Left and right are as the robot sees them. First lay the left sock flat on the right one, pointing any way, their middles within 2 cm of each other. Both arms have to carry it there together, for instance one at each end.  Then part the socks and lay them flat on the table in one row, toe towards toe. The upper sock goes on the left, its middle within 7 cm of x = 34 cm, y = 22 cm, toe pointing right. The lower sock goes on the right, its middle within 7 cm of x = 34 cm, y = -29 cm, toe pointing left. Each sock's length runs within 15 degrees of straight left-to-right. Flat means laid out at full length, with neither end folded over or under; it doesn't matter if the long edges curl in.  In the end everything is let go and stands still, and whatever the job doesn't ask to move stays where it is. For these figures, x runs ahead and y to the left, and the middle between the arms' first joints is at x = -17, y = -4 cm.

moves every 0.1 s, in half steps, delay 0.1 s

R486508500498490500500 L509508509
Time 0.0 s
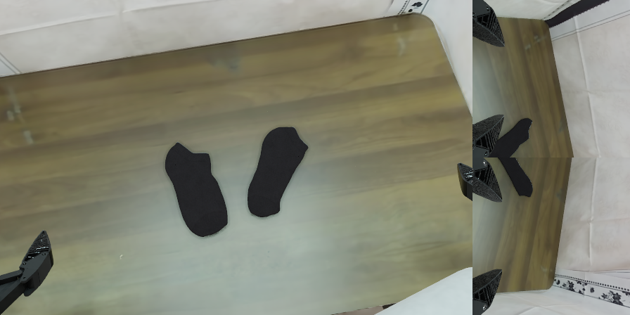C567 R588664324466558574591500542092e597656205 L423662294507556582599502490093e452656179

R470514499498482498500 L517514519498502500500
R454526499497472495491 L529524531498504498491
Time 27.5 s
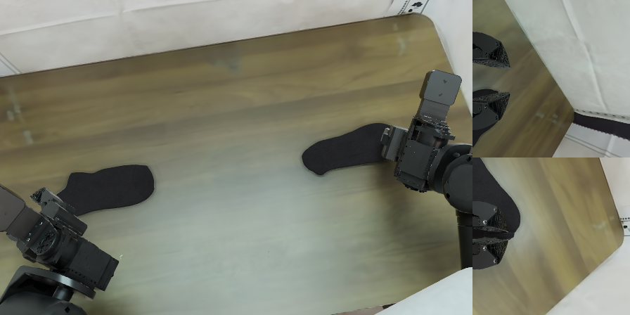C567 R579716353517582554595500469009e583658240 L410696309439563548555491583033e441656193

R512504504
R509502506e542496503
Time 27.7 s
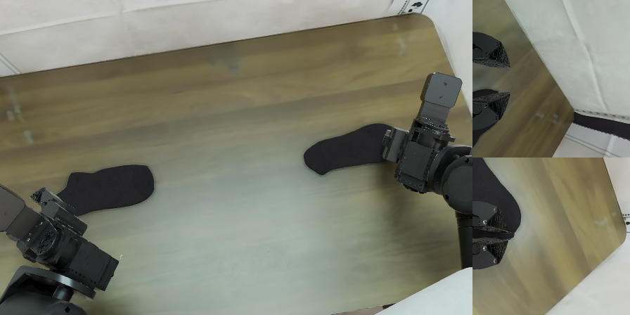C567 R580717353518582554595499468009e584658240 L410696309439563548555491583033e441656193

R511500506502502500491e550494506
R514502502
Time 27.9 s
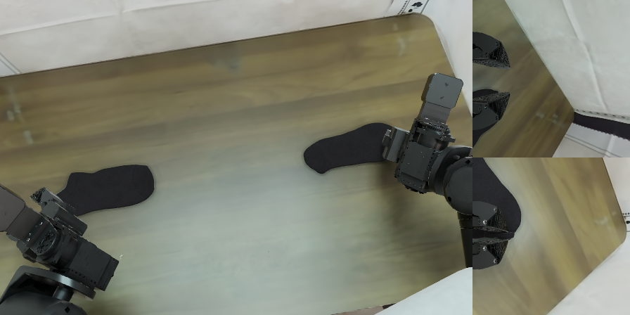C567 R580718353518582554595500468009e587658240 L410696309439563548555491583033e441656193

R508504501500502500491
R508502503
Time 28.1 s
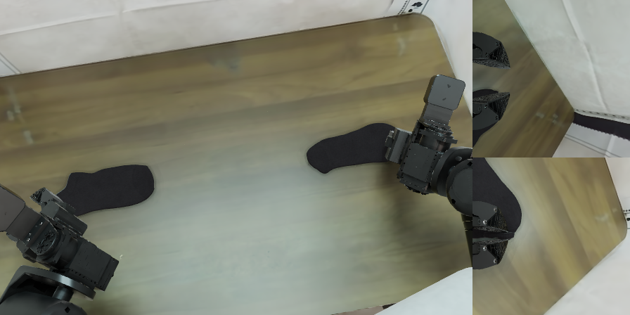C567 R582719353519582554594500467009e589657240 L410696309439563548555491583033e441656193

R506498503e529494507
R506494503e527494506
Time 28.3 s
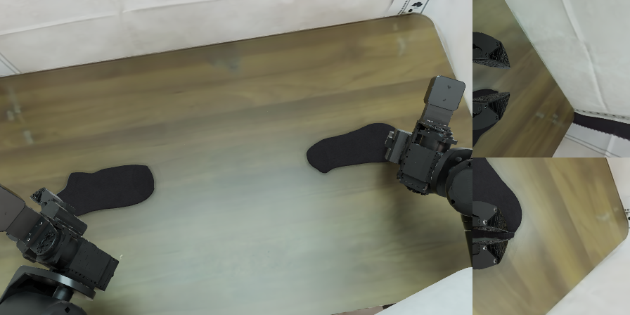C567 R582719353519582554594500467009e590657240 L410696309439563548555491583033e441656193

R504496503
R500494502
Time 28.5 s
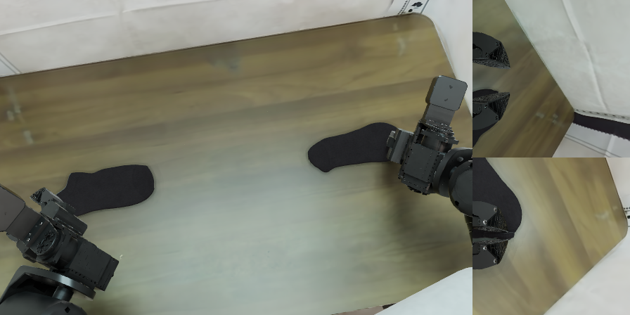C567 R582719353519582554594500467009e592657241 L410696309439563548555491583033e441656193

R500494502
R500494502
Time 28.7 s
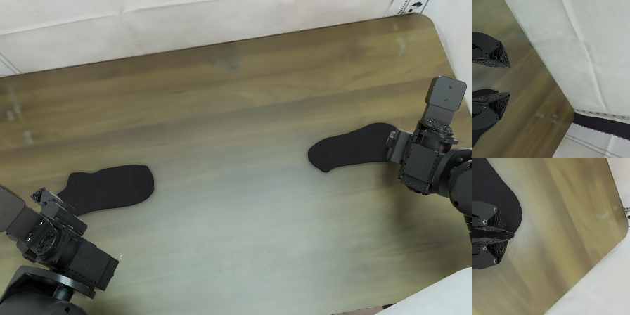C567 R582719353519582554594500467009e592657241 L410696309439563548555491583033e441656193

R499494504
R501494504
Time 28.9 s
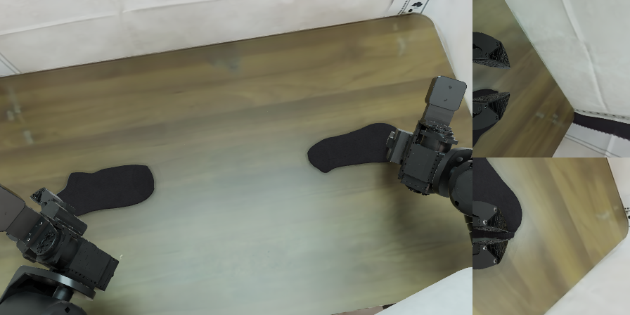C567 R582719353519582553594500467009e593657241 L410696309439563548555491583033e441656193

R501496504
hold
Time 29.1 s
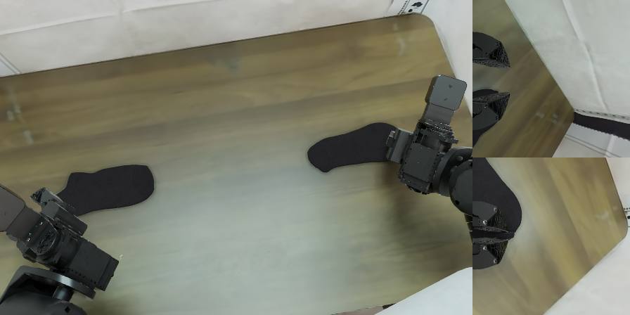C567 R582719353519582554594500467009e593657241 L410696309439563548555491583033e441656193

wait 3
R500500500500502500525
R500500500500502500525
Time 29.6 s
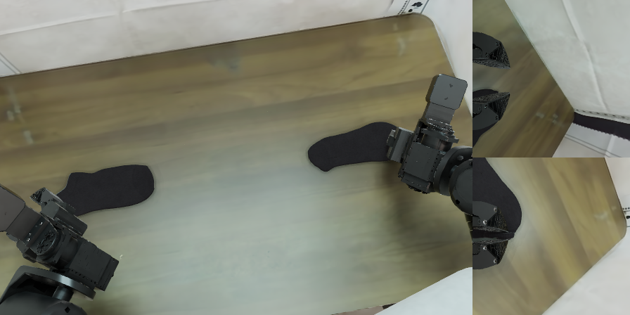C567 R583719354519582554594500466010e593657241 L410696309439563548555491583033e441656193

R498500500500500500521
R498500498500500500509
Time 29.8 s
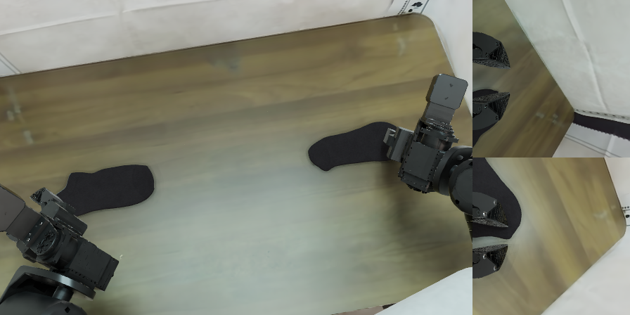C567 R583718354520582554594500466028e593657241 L410696309439563548555491583033e441656193

hold
hold
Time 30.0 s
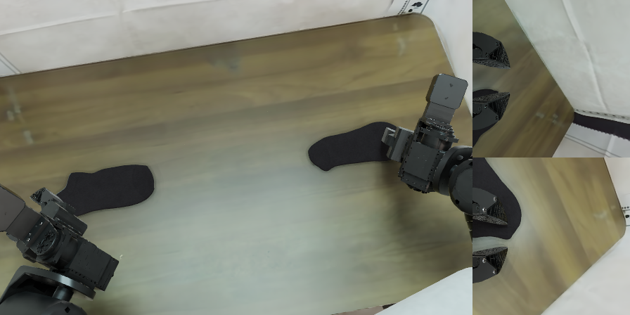C567 R582718354520582554594500466032e593657241 L410696309439563548555491583033e441656193

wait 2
R502478498
R502454498
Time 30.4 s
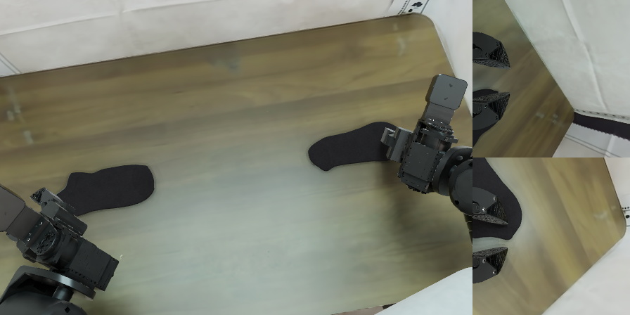C567 R582718353520582553594500466033e592657241 L410696309439563548555491583033e441656193

R509424495506500499500
R515408492508500499500e528496488
